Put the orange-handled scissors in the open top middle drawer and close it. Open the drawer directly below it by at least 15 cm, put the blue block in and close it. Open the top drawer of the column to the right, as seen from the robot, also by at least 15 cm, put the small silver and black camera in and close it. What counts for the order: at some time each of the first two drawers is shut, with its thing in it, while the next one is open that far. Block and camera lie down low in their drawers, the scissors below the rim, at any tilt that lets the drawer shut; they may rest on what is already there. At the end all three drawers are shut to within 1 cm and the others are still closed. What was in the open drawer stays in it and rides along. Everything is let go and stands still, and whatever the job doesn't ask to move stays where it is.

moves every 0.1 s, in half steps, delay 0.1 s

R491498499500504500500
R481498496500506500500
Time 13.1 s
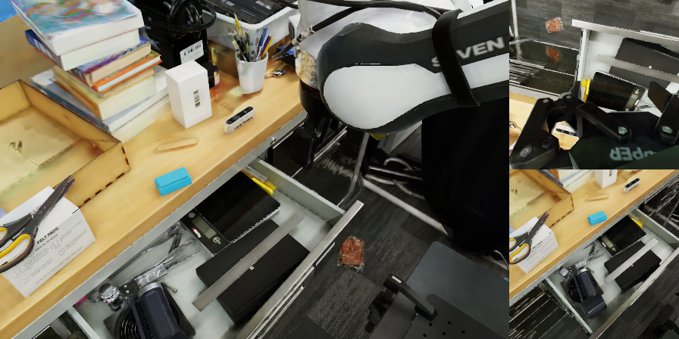C546 R526610365506598517447518417085e602502275

R453494490499516502500
R426490486498526503500
R388486481496538505500
R362482476494548505500
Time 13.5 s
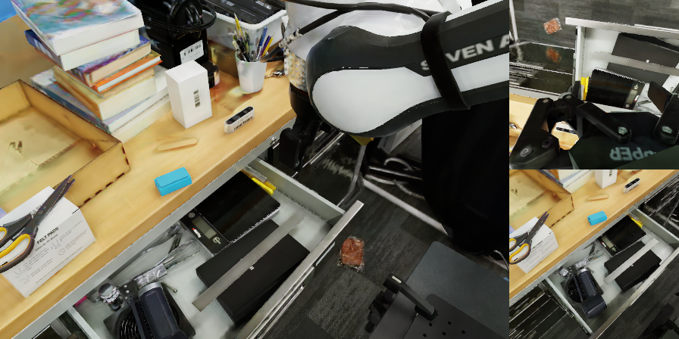C546 R521610363506598517440517422085e599502277

R338482472492556504500
R325480469490562503500
R317482469490564503500
R313484471488566503500
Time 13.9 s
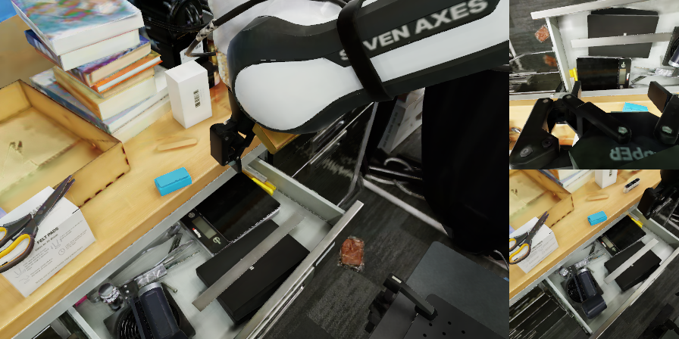C546 R499607358505599515421513440085e589501284

R313488471488568503500
R314488474488568503500
R312490473488568503500
R311492472488568503500
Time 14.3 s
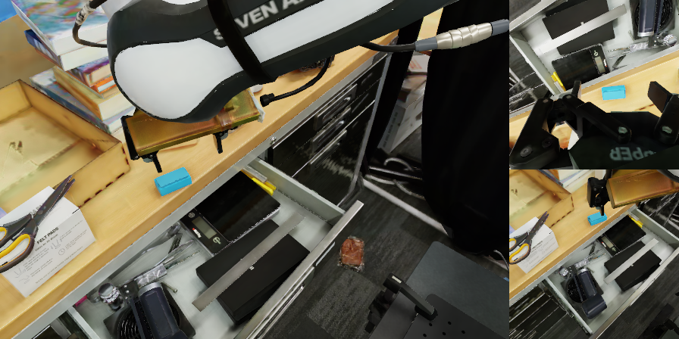C546 R472605352504599510405507469085e573504294

R311494472490568503500
R311496472490568503500
R316496475492566501500
R318498479492564501500
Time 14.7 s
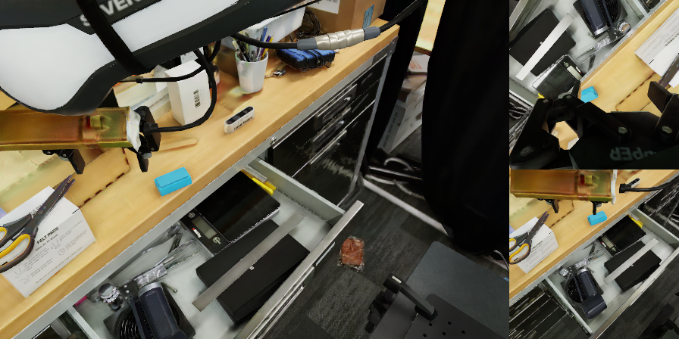C546 R446604346501600504400501501085e557512303

R339504487494556501500
R357510493496550499500
R397524502498536499500
R430532508500526497500
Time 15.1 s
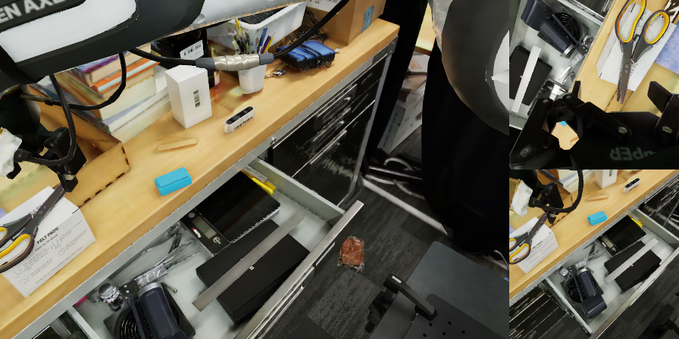C546 R424605341499600499404499528085e541524308

R462532512501516496500
R482528514502510494500
R493512513504506495500
R497500510504504495500
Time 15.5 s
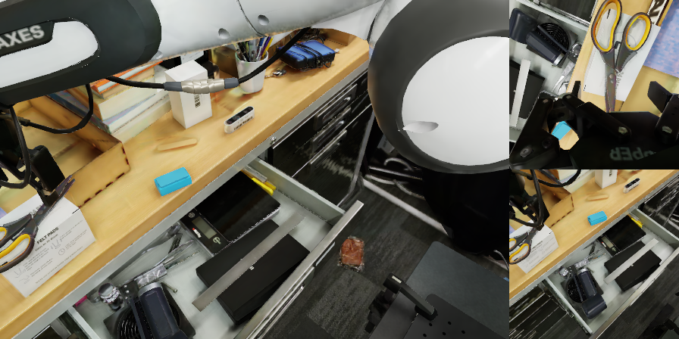C546 R417611341499600498406500535085e534531310

R499492509
R500490507
R500492507
R501492506
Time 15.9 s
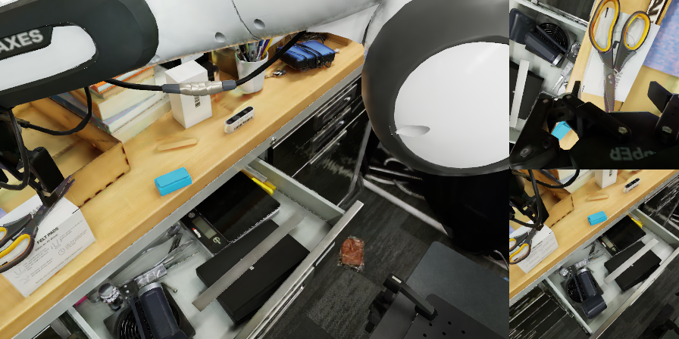C546 R417612341499600498407500536085e533532310

R501494506
R499498504
hold
hold
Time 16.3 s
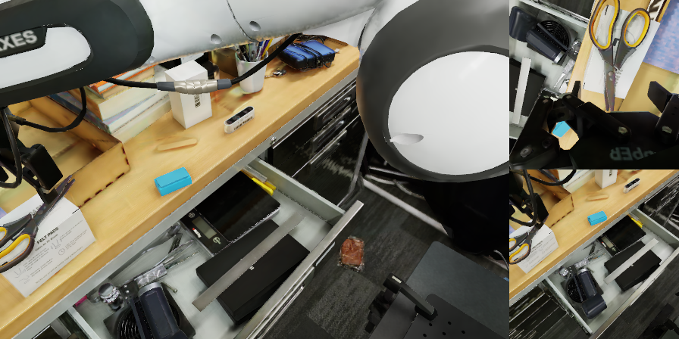C546 R417611342501600500407501537085e532532310

hold
hold
hold
hold
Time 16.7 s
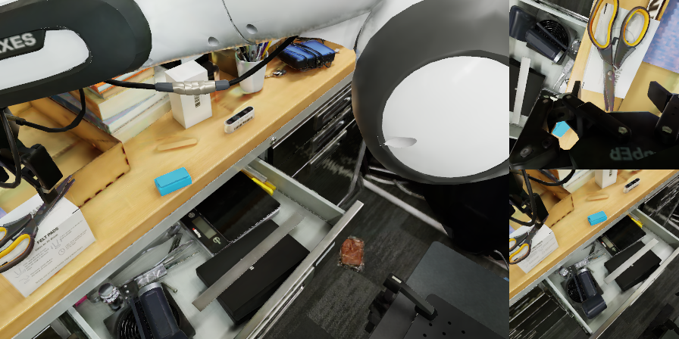C546 R417611342501600500407501537085e532533310

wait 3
R501508498500500500491
R500518497500498500491
R499540494500498500473
R498562496500498500480
R498572496500498503479
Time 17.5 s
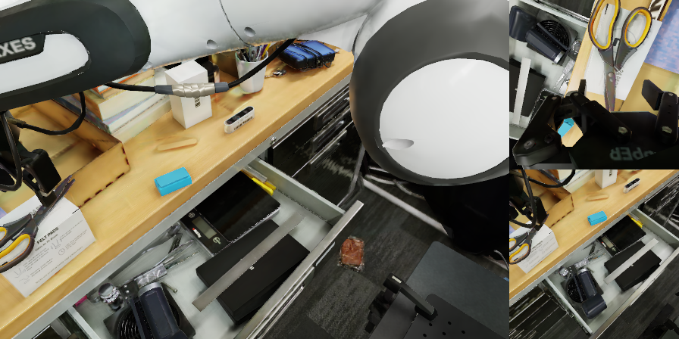C546 R417613342502600499407502537068e531533310

R496572499502498504488
R496558502
R497544500
R497526500
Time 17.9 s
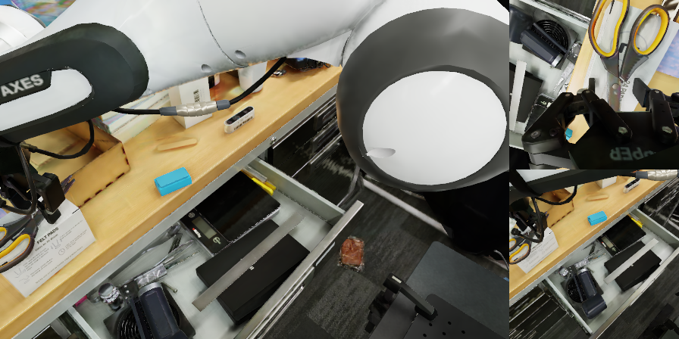C546 R417623341502600499407503536051e530535311

R497516500
R497514500501500506460
R497514500501500506460
R500514500502500504460
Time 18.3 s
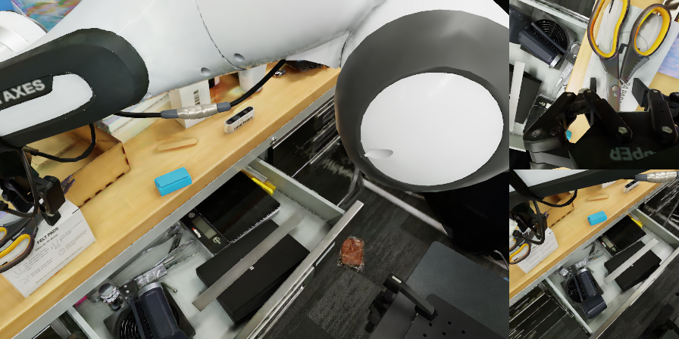C546 R416623342502600499407502536044e530536311

R503520500500500503461
R506522499500500500470
R507520497500500500472
R507510497500500500472
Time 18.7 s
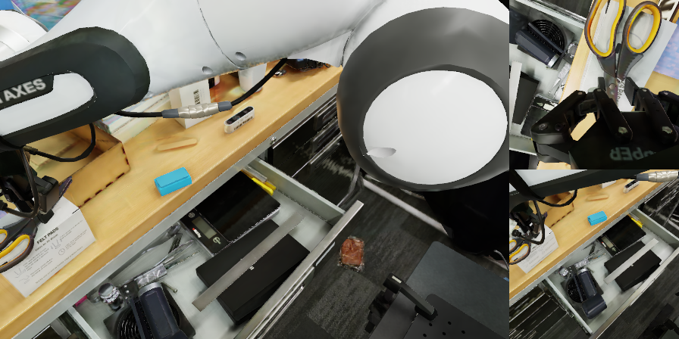C546 R416623342500600500407500536028e530535311

R507500497500500500472
R507474497
R507450497
R507440497
R507434497
R508442499
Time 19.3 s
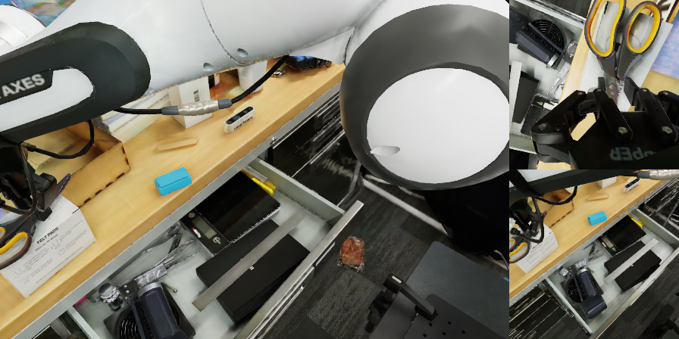C546 R415620342500600500407500536028e531535310

R508456496
R508468496
R508476496
R507476497
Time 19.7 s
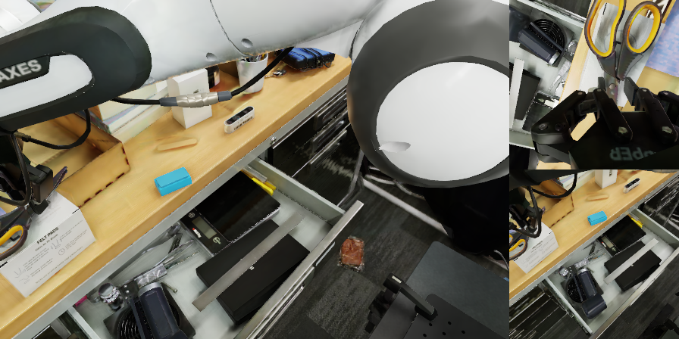C546 R416617342500600501407499536028e531534310

R507476497
R505478496
R502482497
R502490497
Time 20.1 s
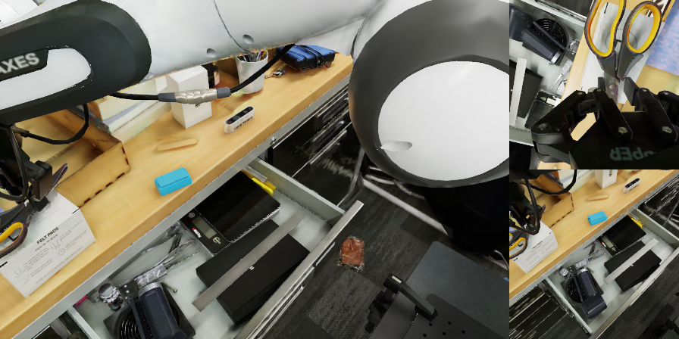C546 R416615342500600501407500536028e531533310

R501498496
hold
R500504500
R500504500
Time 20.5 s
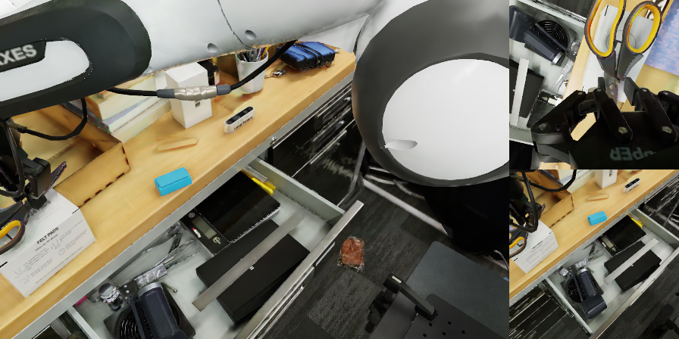C546 R416613341500600500407500537028e532533310

R500504500
R500504500
R500504500
R500504500
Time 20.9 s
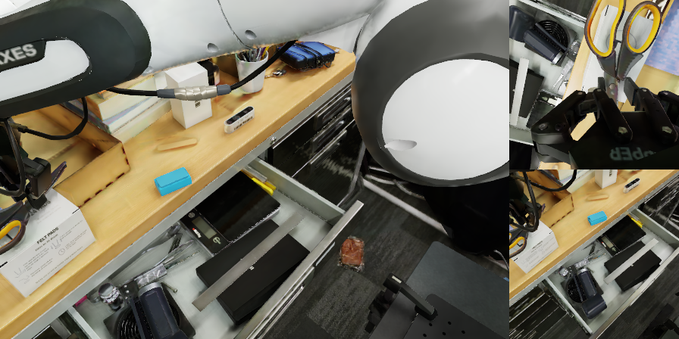C546 R416613342500600500407500536028e532533310

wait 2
R509506501500502500490
R519506501
R546508504500508500490
R571506504500510503490
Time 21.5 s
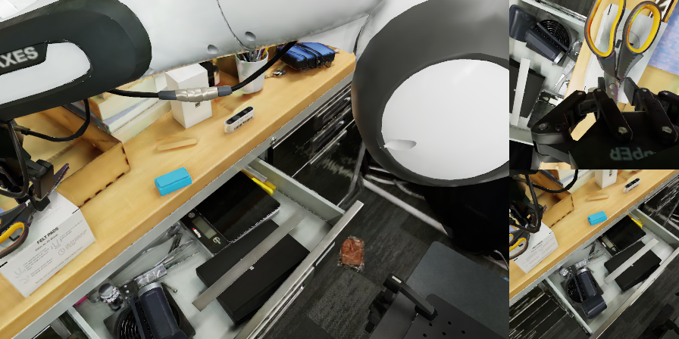C546 R418615341502600499407502536028e533532310

R611506506502516504490
R646504507502520504490
R679506506502524504490
R698508503502526504490
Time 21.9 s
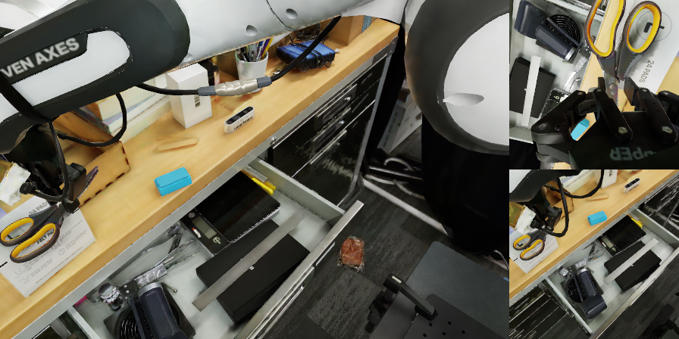C546 R430618343502600498409503541028e541524309

R708516500504528505490
R709522498505528504490
R704536497506526505490
R696548499505526506490
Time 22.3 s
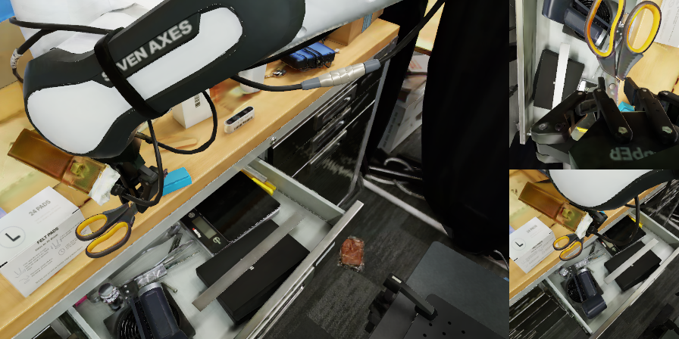C546 R457622346503600497414504551028e557511304

R681570502505524506490
R667586507505522506490
R638612514505518506490
R610630518505514506490
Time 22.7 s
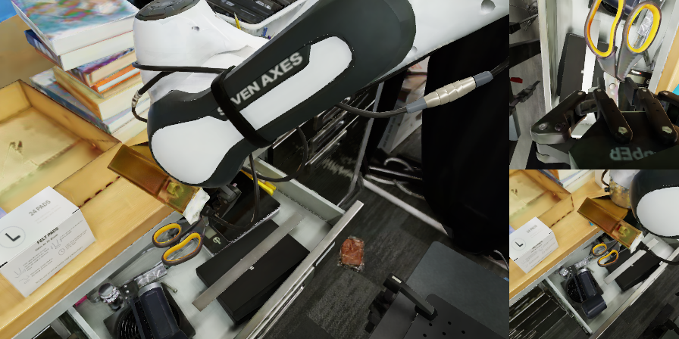C546 R483633348503600498421504561028e569506299

R585642522505508506490
R566648525505506504490
R546638526
R528628526
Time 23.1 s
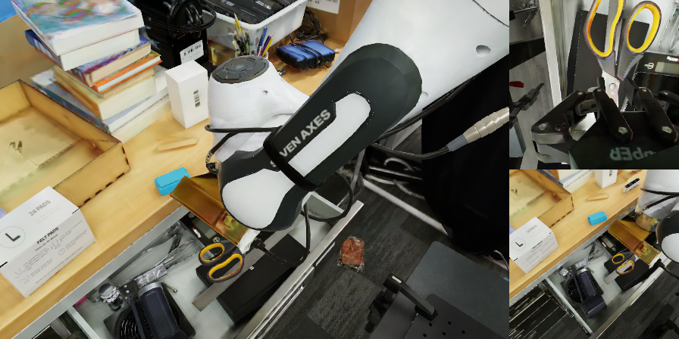C546 R498653350501600498425502566028e567507303

R509600519
R497578515
R489556509505498504490
R483540510505498504490
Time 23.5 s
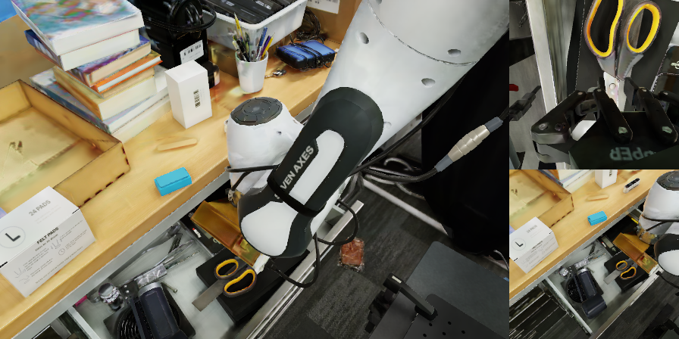C546 R503669351502600498426503567028e559513311

R482524512505498504490
R480514510505498504490
R480506510505498504514
R481502509505498504515
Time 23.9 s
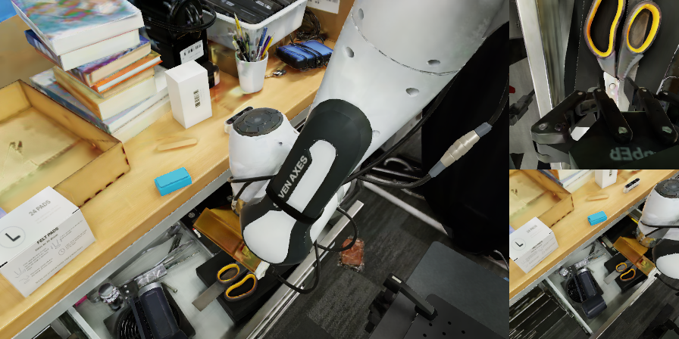C546 R503673352502600498426503567028e557515313

R481502509505498504514
R483502507505498504508
R486504505
R490506503
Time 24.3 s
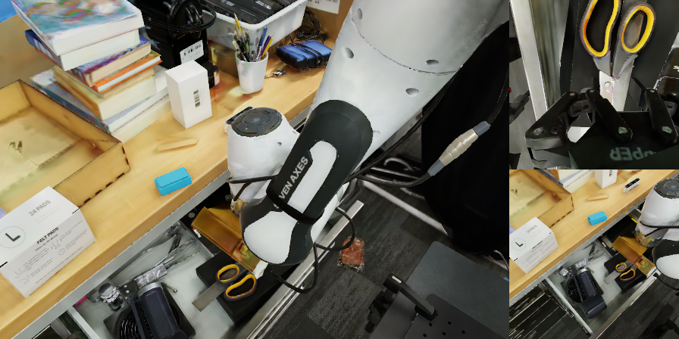C546 R501672353501600500425501566043e556515313

R494504501
R496504499
R498504499
R500504497
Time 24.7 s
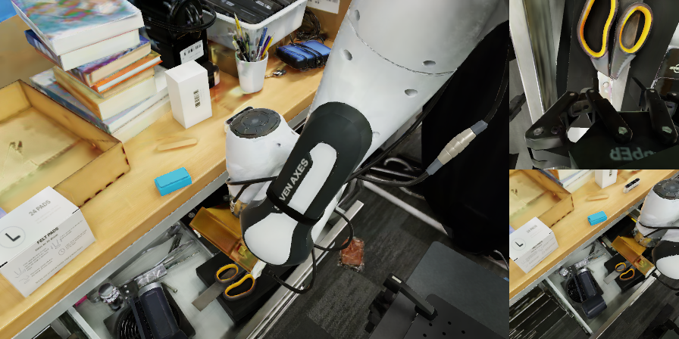C546 R501672353500600501425500566043e556515314

R500504497
R500504497
R500504497
R500504497
R500504497
R500504497
R500502497
R501492496
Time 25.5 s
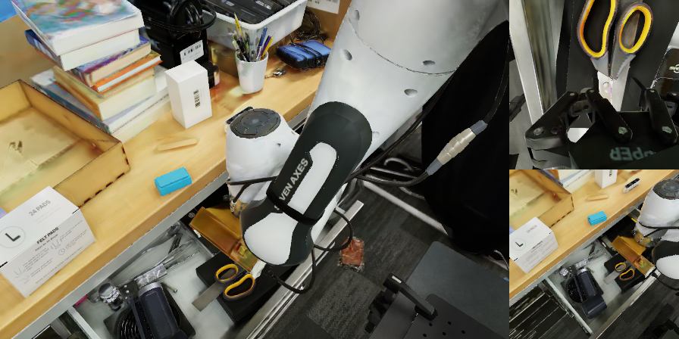C546 R500673353500600500425500566043e556515314

R502480497500500497500
R505448494497500493500
R509414494498500489500
R530392489494500491500
R549374486494500495500
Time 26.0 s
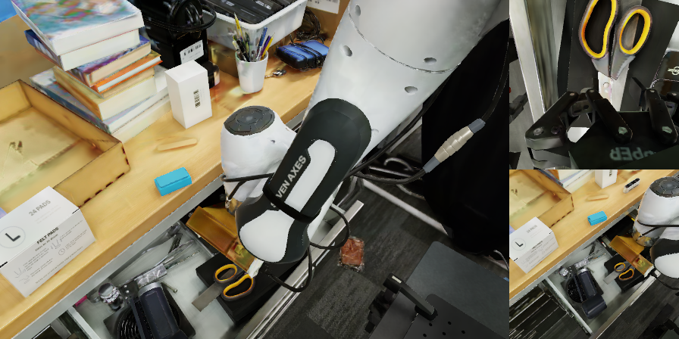C546 R500670353502600499425502566043e558514313

R593392474486500509494
R632416457478498524494
R674444443471496536488
R696460437470496545493
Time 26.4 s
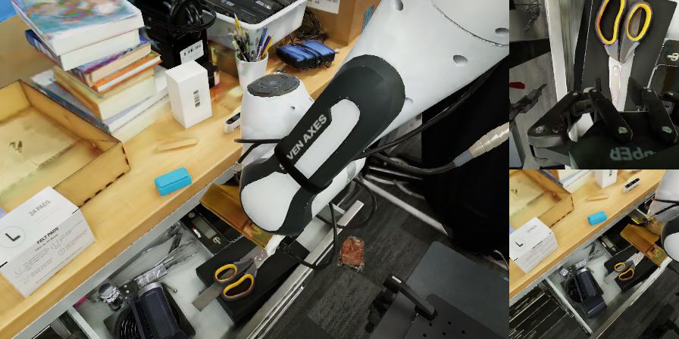C546 R509660351498600491426504567037e568508306

R685470439475496548491
R668476441475496551500e615472433
R622498447476494554500
R575518458475494558500
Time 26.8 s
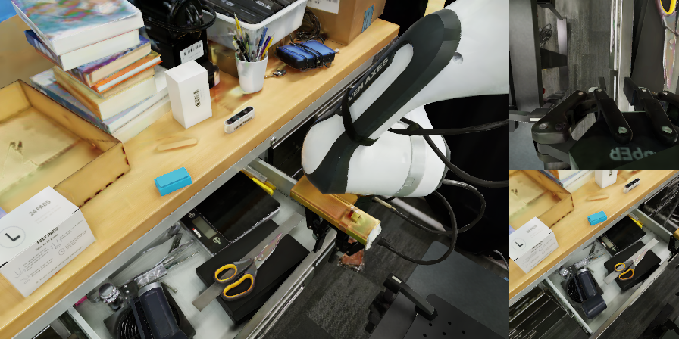C546 R536661346480595478426500567027e579504302

R523540475478492558500
R494562491479492554500
R472560512484492543500
R458550531489494532500
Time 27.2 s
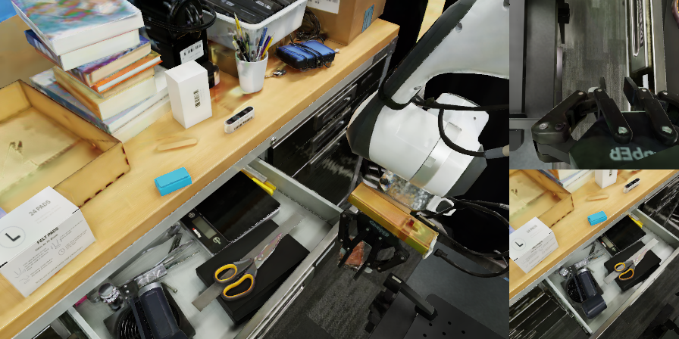C546 R543666341458584467426489566027e579506309

R452530539494496523500
R448508541497498518500
R446490537501500516500
R444480536502500514500
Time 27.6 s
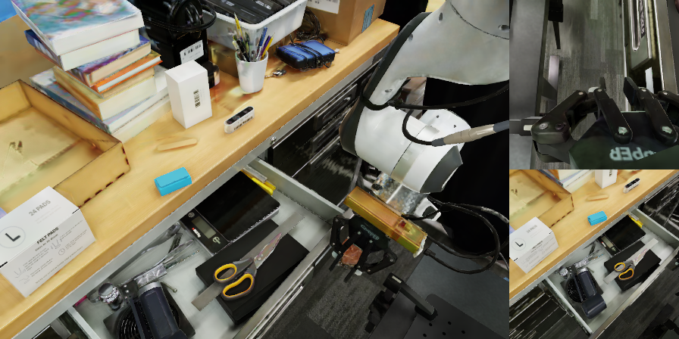C546 R541674344454580461425488565027e570513321

R430478548512502518500
R419480557518504520500
R400482573532506528500
R388484587542506530500
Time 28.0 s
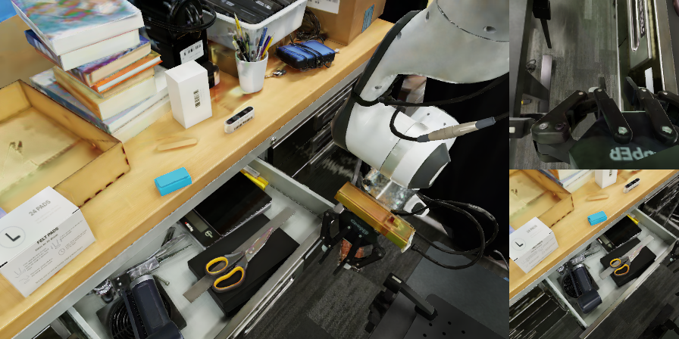C546 R535674349451579465426483565027e568515323

R381486597550506534500
R379486600553506533500
R386490600554508531500
R379490605555510533500
